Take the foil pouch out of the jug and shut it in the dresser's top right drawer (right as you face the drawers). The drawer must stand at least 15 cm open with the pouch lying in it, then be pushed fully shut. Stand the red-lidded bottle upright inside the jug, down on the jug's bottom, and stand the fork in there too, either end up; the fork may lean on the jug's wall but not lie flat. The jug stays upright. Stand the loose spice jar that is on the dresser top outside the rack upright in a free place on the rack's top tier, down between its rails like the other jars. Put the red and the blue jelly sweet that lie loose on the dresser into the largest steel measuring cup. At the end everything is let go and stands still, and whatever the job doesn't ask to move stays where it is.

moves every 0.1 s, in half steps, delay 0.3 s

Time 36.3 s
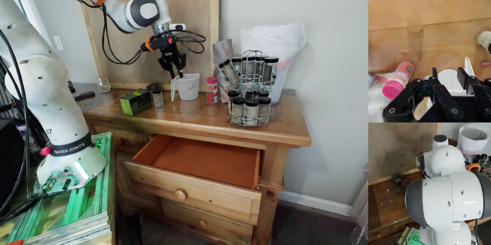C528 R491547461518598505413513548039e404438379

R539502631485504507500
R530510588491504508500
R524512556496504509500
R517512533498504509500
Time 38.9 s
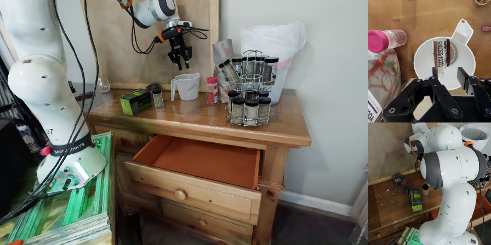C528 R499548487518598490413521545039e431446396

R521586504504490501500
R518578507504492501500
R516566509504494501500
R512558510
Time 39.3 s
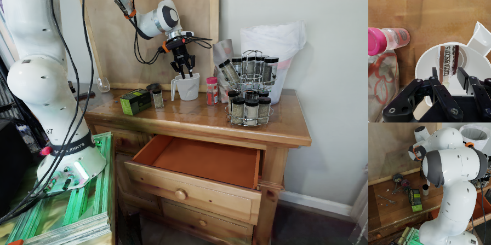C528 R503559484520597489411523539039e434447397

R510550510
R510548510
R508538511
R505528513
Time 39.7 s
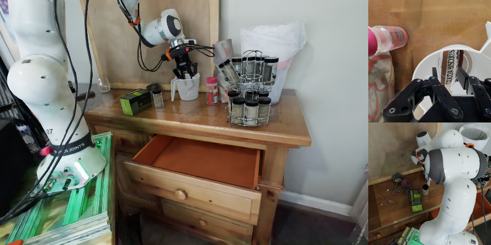C528 R504566484520597490410522537039e437449398

R503520514
R503516514
R503514514
R503514514
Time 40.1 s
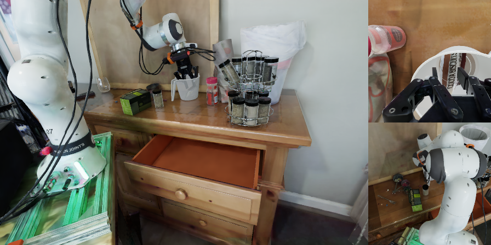C528 R505570484520598490410522537039e439450399

R502514510
R500510508
R499506504
hold
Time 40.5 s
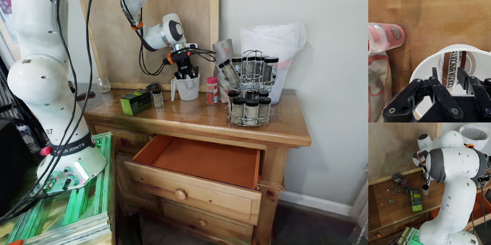C528 R506571484520598491410522537039e440451399

hold
hold
R502496500
hold
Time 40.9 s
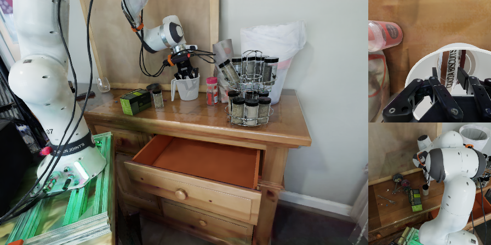C528 R505572485520598492410522537039e440451400

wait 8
R502514500501500504500
R504528501501498506500
R502530502502498508500
R499530504504498509500
R494526509505498513500
R490520512508498517500
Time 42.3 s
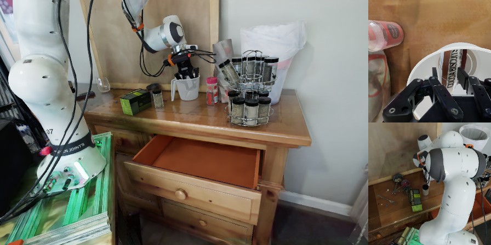C528 R506573485520598492410521538039e440451400

R488520513508498519500
R486520513508498521500
R484514513508498519500
R483510516508498519500
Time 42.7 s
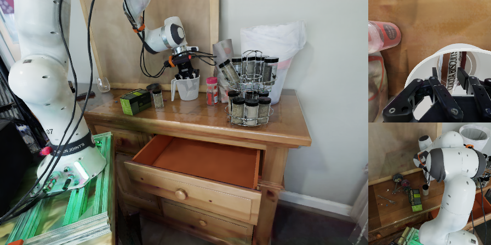C528 R505574485517598493409518538039e441452400

R479500517511498522500
R475494517511498524500
R477490517511498524500
R477488515509498525500
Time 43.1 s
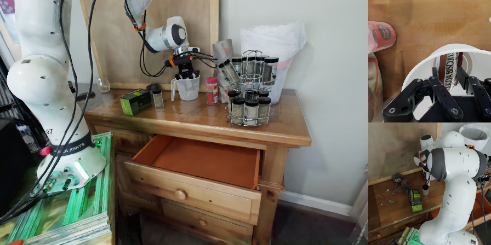C528 R504574486511599495408512538039e442452400

R483498508503498516500
R491508504500496508500
R491512504499496506460
R490512502499496506460
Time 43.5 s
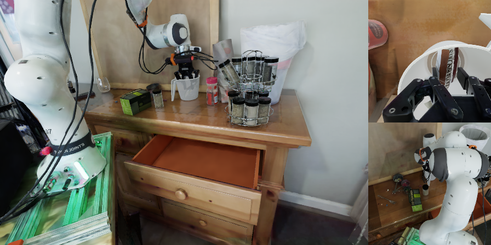C528 R502572488504600500408504539039e443452399

R491510504499496506464
R491510504499496506475
R491510504499496506484
R493510504499496506485
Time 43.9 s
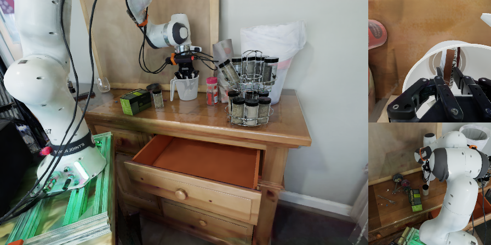C528 R502573488504600499408504539016e443452399

R493510504499498506485
R492508502
R494508501
R494508501
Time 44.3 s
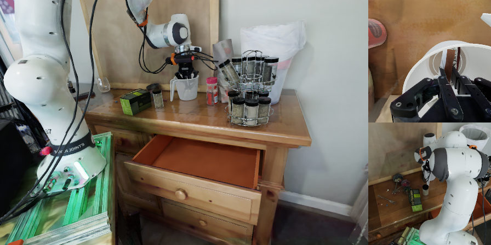C528 R502573488503600499407503538015e443452399

R494508501
R492508502
R492506502
R494506501
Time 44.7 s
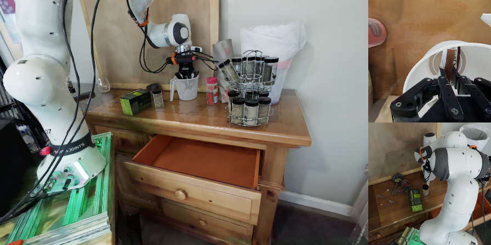C528 R502573488502600499407502537015e444453399

R494504501
R496502501
hold
hold
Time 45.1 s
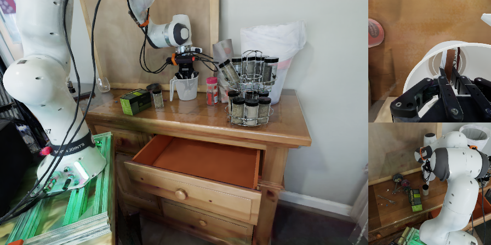C528 R502574488501600499407501538015e445453399

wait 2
R500484498
R500468498
R498436498
R500404498
R503360495
R509326492500500492490
R509310486500500492490
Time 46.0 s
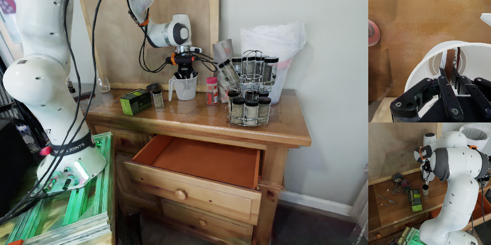C528 R499572489498600499407498538015e443452398

R508306480500500490490
R503326463501500494490
R499348445503502495490
R496384429505502497490
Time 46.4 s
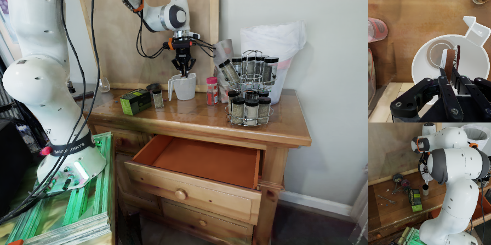C528 R498554491498600500407498537015e437448396

R495410417505502497490
R488448384505502497490
R482478355503504495490
R478504325508506498490
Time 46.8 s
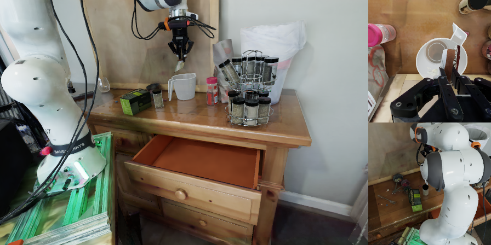C528 R496533486496600503407495537015e427443390

R477520309514508499490
R478532302520508498490
R477540300520508498490
R474548305520508496490
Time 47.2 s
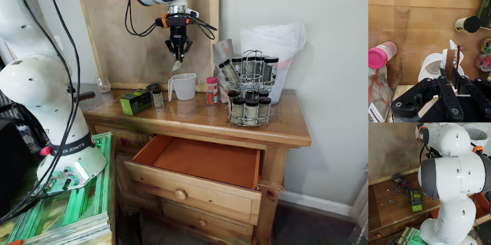C528 R493535468489599506408487537015e415439384

R474550313517508494490
R474554322517506494490
R474556326517506494490
R476560331520506496490
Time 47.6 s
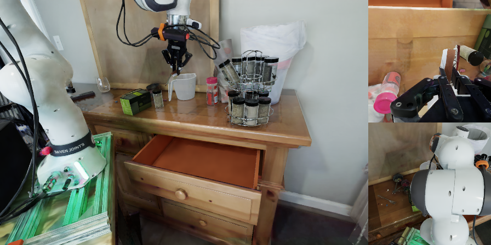C528 R489545440483597516410478538015e402437377

R478564333520506498490
R483572340522506499490
R487580346523508501490
R495592366518506500490
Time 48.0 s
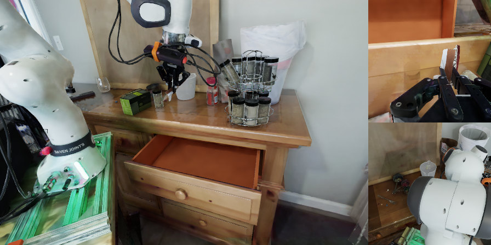C528 R484557416479595524412471538015e397437371

R504604381514506499490
R517608423510504498490
R528608456506502501490
R538624484506502501490
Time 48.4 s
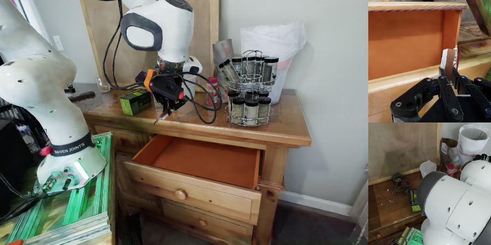C528 R480570394476591535415463537015e402437369

R545640499507500503490
R548654504
R546666503
R544670503
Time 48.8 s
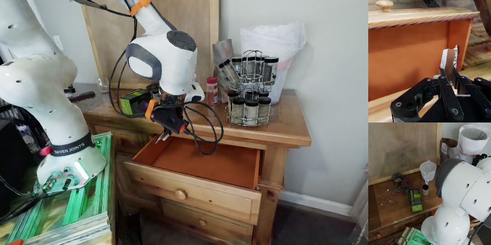C528 R481587391475588541417459537015e421439370

R540670504
R537648503495498497490
R537628501497498495490
R538600496497498495490
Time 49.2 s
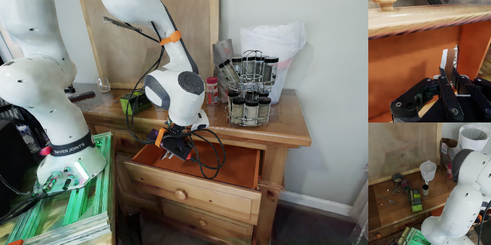C528 R482608392474587543417457536015e443447374

R541580492498500492490
R541548490498500492490
R538522488498500490490
R536502488498500490525
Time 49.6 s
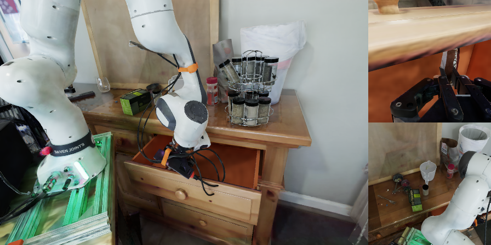C528 R482629394471586541418456536015e462462378

R536492488498502490525
R534488489498502490524
R532488487498500490514
R524488489498500492505
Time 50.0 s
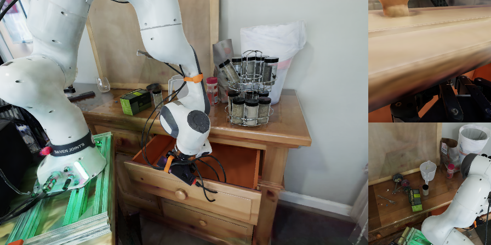C528 R483633395471586542418456536025e466466378

R515488493
R507488496
R502490500
R496492501
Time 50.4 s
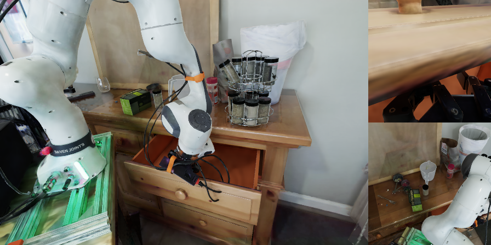C528 R487633393475588541416459536039e466466377

R492496502
R490498500
R492500500
R496500499
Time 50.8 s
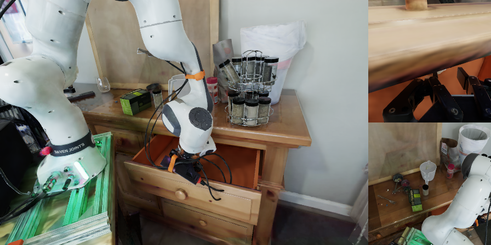C528 R488632393476588541416460536039e466465377

hold
hold
hold
R507474486
